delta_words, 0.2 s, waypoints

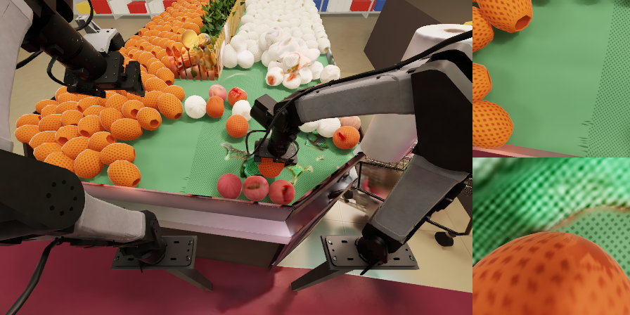R 94 500 379, -8 99 15, 99 9 -8, 79. L -278 235 397, -1 88 47, 100 1 0, 94. Camera 511, -3 78 63, 100 4 0

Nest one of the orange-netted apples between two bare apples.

R right 1 down 22 near 7 tipnear 2 ccw 1 tipleft 2 close 5 L right 0
